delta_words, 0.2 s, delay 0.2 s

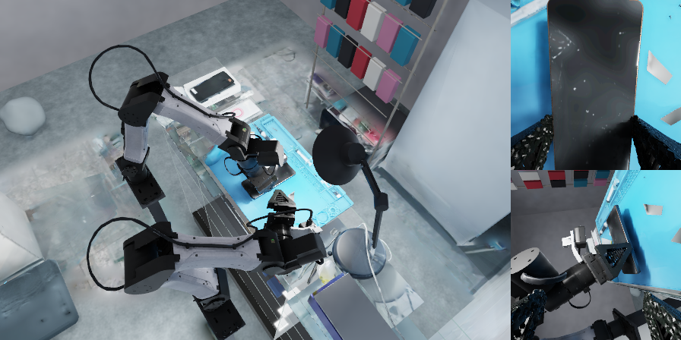R 54 879 438, -2 33 94, -12 94 -33, 93. L 23 989 581, 28 95 12, 57 -7 -82, 74. Camera 1038, 0 85 53, 100 0 0

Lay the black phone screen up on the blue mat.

R right 0 tipaway 0 open 1 L left 14 down 29 away 8 tipaway 3 tipleft 4 close 17
